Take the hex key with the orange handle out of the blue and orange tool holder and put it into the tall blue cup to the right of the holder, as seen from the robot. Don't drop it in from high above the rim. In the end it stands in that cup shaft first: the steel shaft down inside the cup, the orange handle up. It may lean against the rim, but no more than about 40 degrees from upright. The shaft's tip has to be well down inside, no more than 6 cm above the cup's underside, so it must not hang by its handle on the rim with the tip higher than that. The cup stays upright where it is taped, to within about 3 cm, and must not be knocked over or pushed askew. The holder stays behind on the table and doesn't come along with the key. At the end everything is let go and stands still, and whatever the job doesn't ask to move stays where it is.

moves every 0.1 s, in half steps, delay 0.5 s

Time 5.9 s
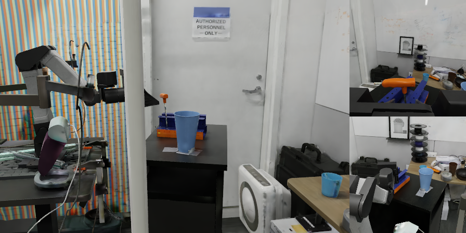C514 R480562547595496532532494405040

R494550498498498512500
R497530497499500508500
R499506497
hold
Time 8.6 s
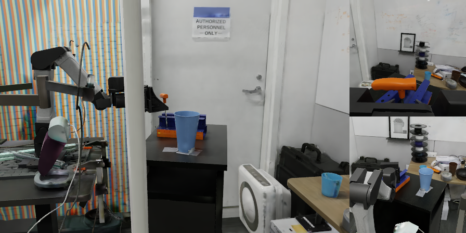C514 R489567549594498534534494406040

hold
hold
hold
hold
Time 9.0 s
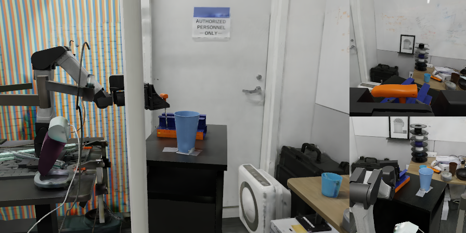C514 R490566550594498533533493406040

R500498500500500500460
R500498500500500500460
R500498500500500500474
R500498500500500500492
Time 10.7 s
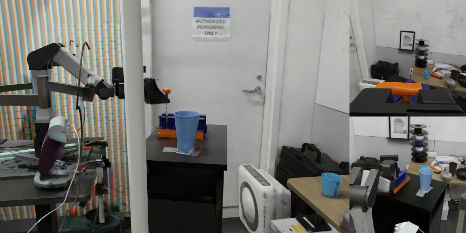C514 R492559550594503533533495406009

R487504500
R489492501
R491486501
R491482501
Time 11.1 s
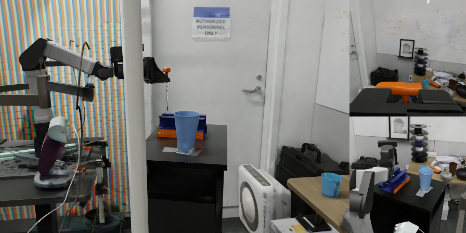C514 R492540550594499533533493406009

R491482501
R493486502
R496492501
hold
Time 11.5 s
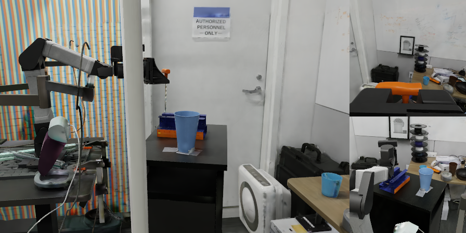C514 R491542550594503533533494406009

R502506501
R503506499
R501506498
R502506501
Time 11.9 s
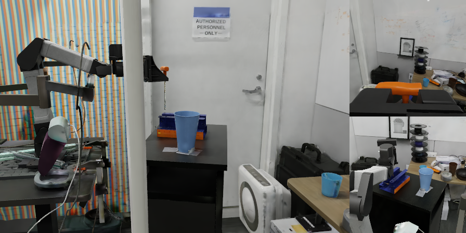C514 R490539550594501533533494406009

R502506501
R500506500
R500506500
hold
hold
R502496501
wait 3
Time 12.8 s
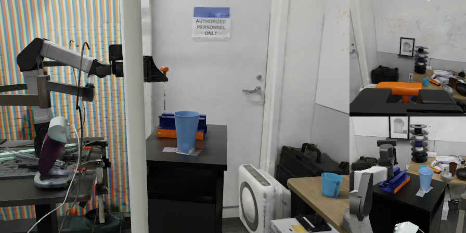C514 R490540550594502533533494406009

hold
R516478478501506504492
R529458455500510506492
R540444435501514511492
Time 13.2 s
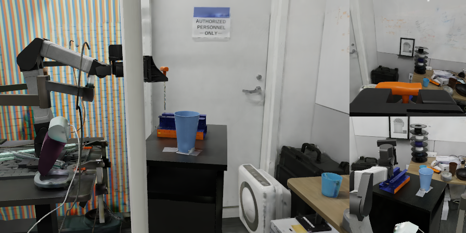C514 R490540550594501533533494406009

R547444421500516513492
R543466419500516519492
R532500445501510523492
R532522445502508526492
R535530438501508528492
R542522423502510526492
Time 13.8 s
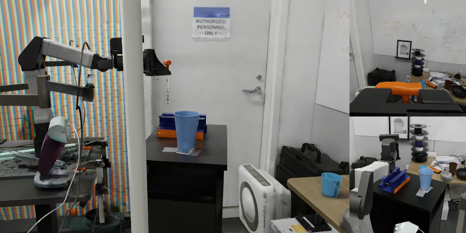C514 R494531545596499528528493404009

R533516437503508522492
R530516440502506520492
R532518441504506520492
R540520429504508520492
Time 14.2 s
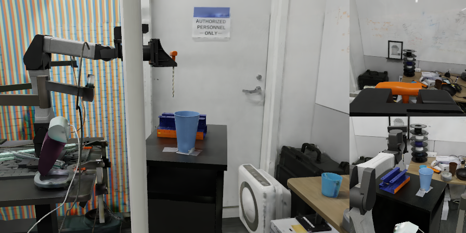C514 R500525535598502521521494402009

R531524438503506518492
R526536439504506520492
R528546440504506520492
R535546431504508520492
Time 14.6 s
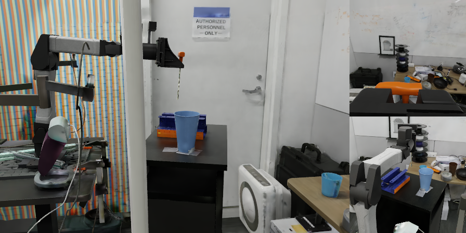C514 R506525524599509513514496401009

R527542444503506518492
R515562459503506518492
R507578473503508518492
R508594475503510518492
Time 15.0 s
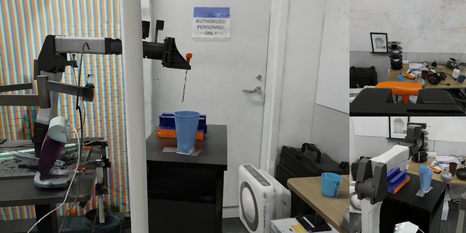C514 R511526513599513507508497400009

R508592475503510516492
R509596478501512515492
R509596480502514513492
R507596483501516511492
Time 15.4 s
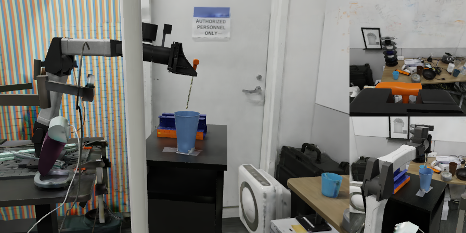C514 R515531505598518503503497400009

R509588486501514511492
R508578488502512507492
R508562494501506503492
R505554497
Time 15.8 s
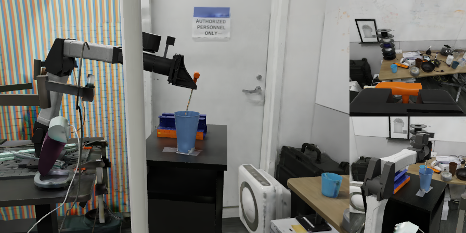C514 R515541503597525500500498400009

R505546497
R507536498
R507532498
R505532497
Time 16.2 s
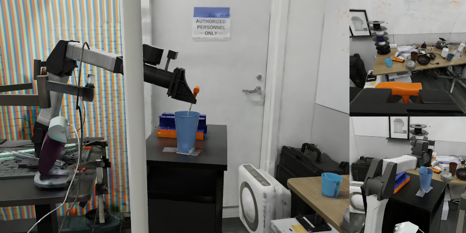C514 R515554501595530493493497400009

R504538499
R503542499505502504492
R503536499505502504492
R504532499503502503492
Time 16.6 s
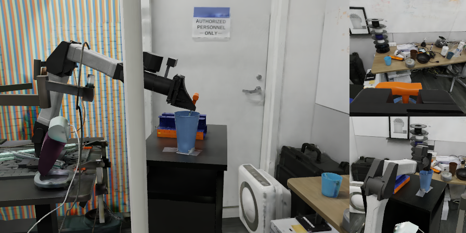C514 R514559501595529492493497400009

R504528499503502505492
R504526499503502505492
R504528499504502506492
R504528499504502506492
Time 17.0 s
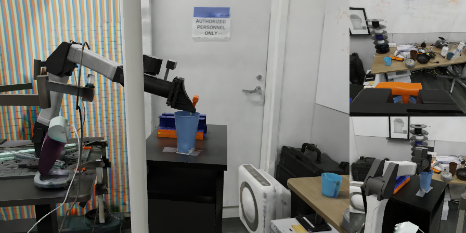C514 R514561501596528492493497400009

R504526501504502506492
R502516501
R499504502
hold
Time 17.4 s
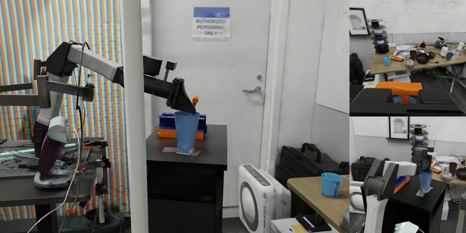C514 R514562500596528491492497400009

hold
hold
R498498499500498500520
R498498499500498500520
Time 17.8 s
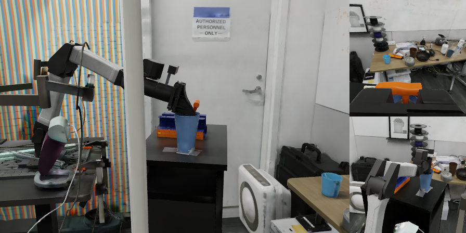C514 R515565500595530491491498400009

R498498499500498500518
hold
hold
hold
